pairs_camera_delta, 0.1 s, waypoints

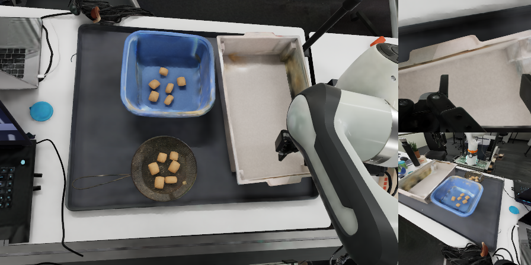R 238 66 664, -15 53 83, -98 -16 -7, 64. Camera 855, 16 -23 -96

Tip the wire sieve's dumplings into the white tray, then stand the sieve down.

position x=-60 y=+2 z=+5 rotation rx=+2.3 ry=+2.5 rz=+4.2 grip=-25
